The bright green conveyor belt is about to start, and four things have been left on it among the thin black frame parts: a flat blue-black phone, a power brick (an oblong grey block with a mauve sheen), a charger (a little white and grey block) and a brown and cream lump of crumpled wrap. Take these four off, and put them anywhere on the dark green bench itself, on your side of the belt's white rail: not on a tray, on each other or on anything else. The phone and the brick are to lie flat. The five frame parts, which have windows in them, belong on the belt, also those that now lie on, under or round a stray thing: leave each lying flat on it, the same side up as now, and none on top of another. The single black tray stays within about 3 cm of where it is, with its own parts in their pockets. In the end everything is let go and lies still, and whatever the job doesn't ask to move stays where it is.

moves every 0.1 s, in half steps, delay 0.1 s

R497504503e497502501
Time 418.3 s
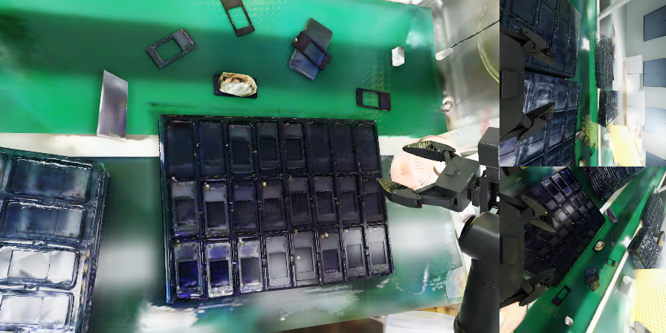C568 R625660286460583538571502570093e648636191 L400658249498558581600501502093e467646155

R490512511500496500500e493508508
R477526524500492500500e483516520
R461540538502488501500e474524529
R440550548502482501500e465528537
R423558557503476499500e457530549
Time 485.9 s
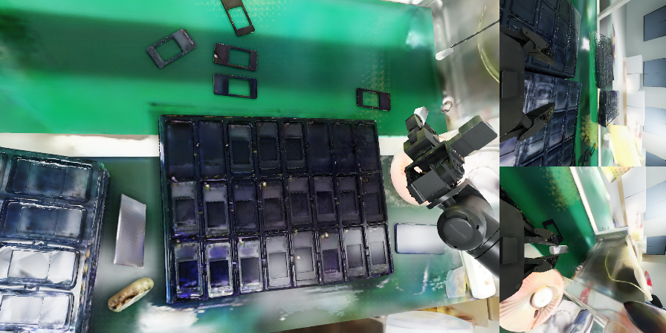C568 R671680318548558566581499441022e674602207 L400658249498558581600501502093e467646155

R498496472502506501490
R500496473502506501490
R500500473500506500490
R501500471500506500490e503494490
R499498470500506500490e501494490
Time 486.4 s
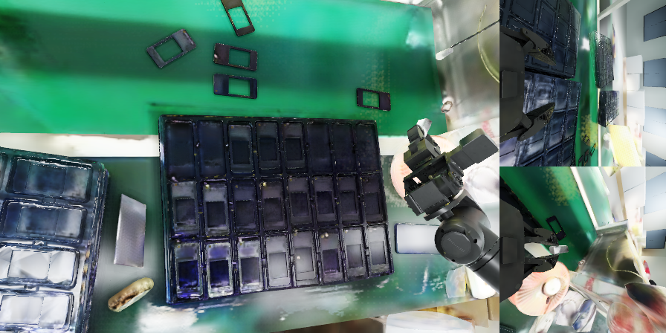C568 R671679311552557563577500436022e674602202 L400658249498558581600501502093e467646155

R500500468498506499490
R501500471500508500490
R501500471502508501490
R499500470499506502490
R498500472499506502490
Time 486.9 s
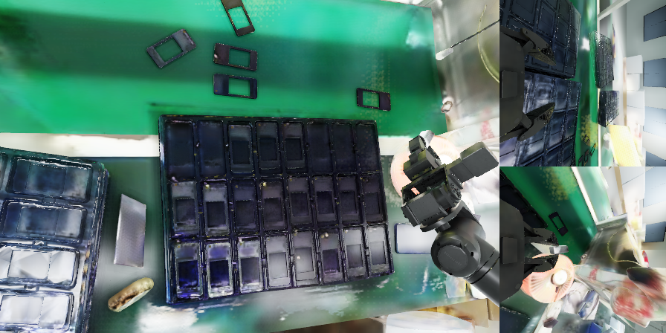C568 R671679303556558560573500432022e674602199 L400658249498558581600501502093e467646155

R502498473500506500490
R501502471500506500490
R502502469500508500490
R502502469500508500490
R502502469500506500490
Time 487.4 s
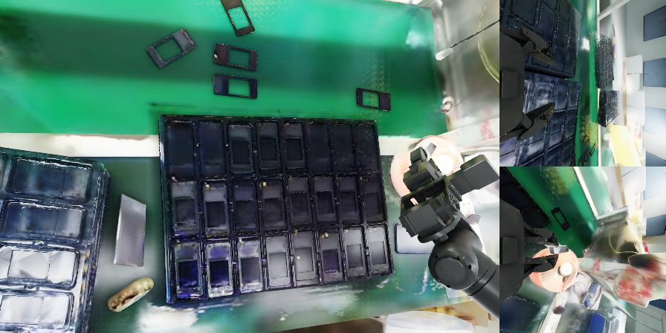C568 R672679296559557557569500428022e674602195 L400658249498558581600501502093e467646155

R502502469500506500490
R502502469500508500490
R500502473500506500490
R500504473499506502490
R503504470499508502490
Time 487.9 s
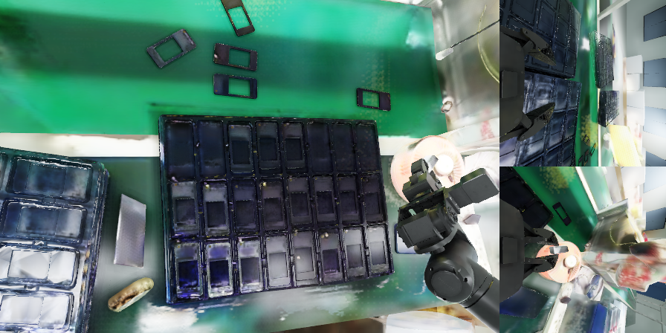C568 R673679289563558553564500424022e673603190 L400658249498558581600501502093e467646155

R503504470500508500490
R503504470500506500490
R502504469500506500490
R504502468500508500490e487512469
R502504469500508500490e486514466
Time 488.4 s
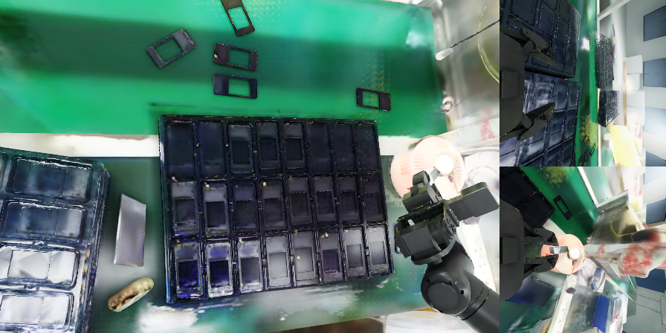C568 R674680281566558548559499420022e671604186 L400658249498558581600501502093e467646155

R502502473502508501490
R502502475502506501490
R502504473500506500490
R503506470499508502490
R503506470499508502490e480512464
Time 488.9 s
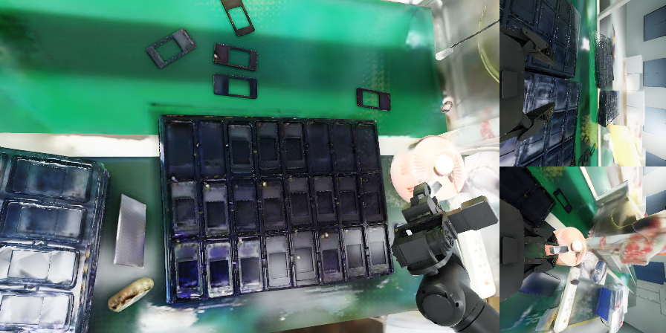C568 R675681274569557544554500416022e668606179 L400658249498558581600501502093e467646155

R505506470500506500490e477516461
R504504474502508501490
R504502474502508501490
R502504475500506500490
R504506474500506500490
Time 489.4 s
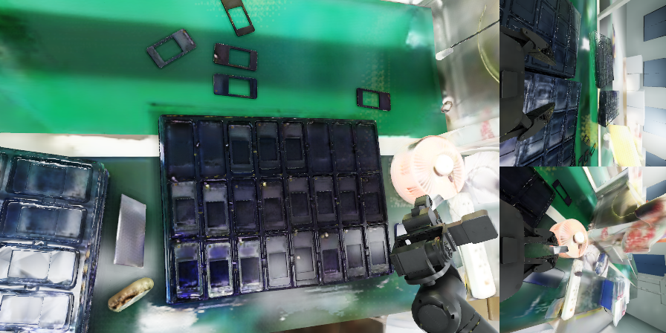C568 R676682267572557540549500413022e664608172 L400658249498558581600501502093e467646155

R505506472500506500490e472512462
R506508468500506500490e468514456
R505506472502508501490
R505504477502508501490
R505506472499508502490
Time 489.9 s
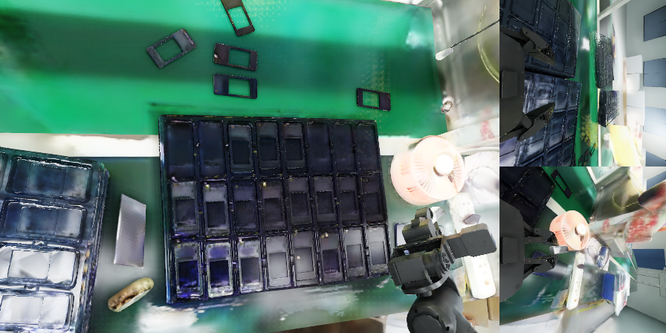C568 R678683259574557536544500410022e659610165 L400658249498558581600501502093e467646155

R505508470500506500490e471508467
R505506472500506500490e465510464
R506508475500506500490
R506504481502506501490
R506510475500506500490
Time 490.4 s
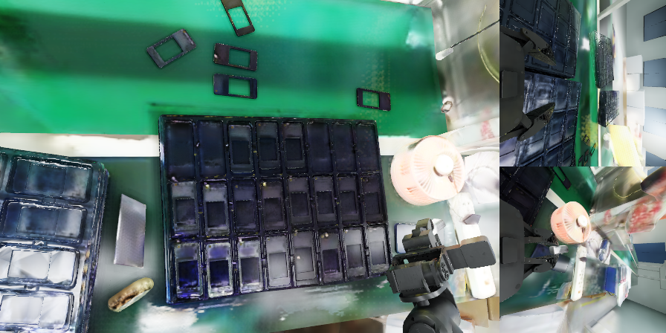C568 R679685253575558531538500408022e654611159 L400658249498558581600501502093e467646155

R507512471500506500490
R508512469500506500490
R509510471500506500490
R509510471500506500490
R507510473
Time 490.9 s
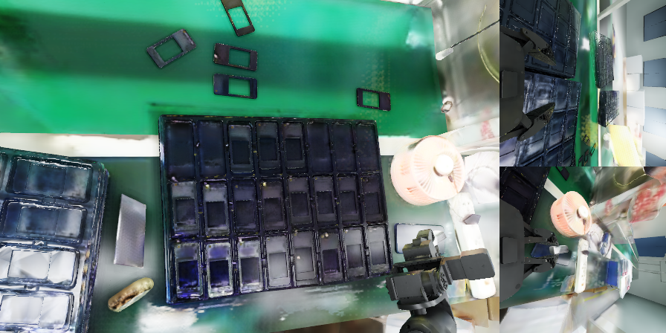C568 R681687246577558527533500406022e651611156 L400658249498558581600501502093e467646155

R507512473498504499490
R509514473498506499490
R509514473500506500490
R509514473500506500490
R509514473e504494499
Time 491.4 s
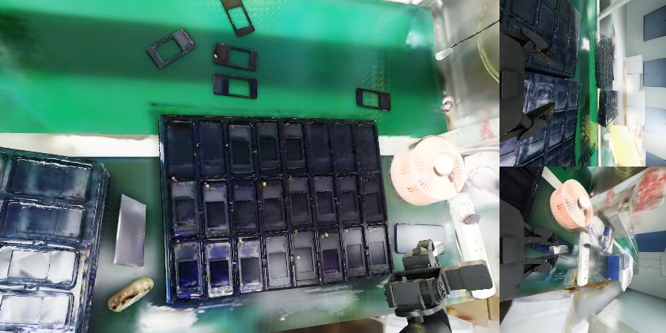C568 R683690239578558523529500404022e649610153 L400658249498558581600501502093e467646155

R509514473500504500490e510492503
R507516473500504500490
R505514477500504500490
R508516475
R510516476500504500490e505498504
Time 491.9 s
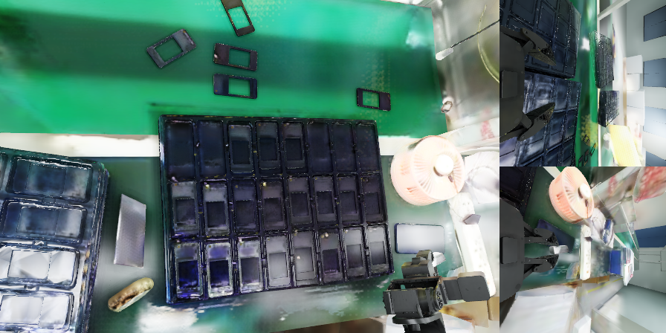C568 R685693234579558522526501403022e649609153 L400658249498558581600501502093e467646155

R509518473e508498507
R507518479498504499490
R507518479
R506516483
R506514483500504500490e508500507
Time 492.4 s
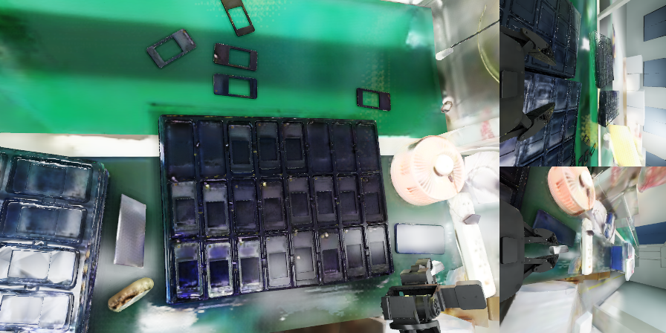C568 R687697228580557519523500403022e649609153 L400658249498558581600501502093e467646155

R503508490e513500513
R501510496
R502512492
R503514490
R501512492
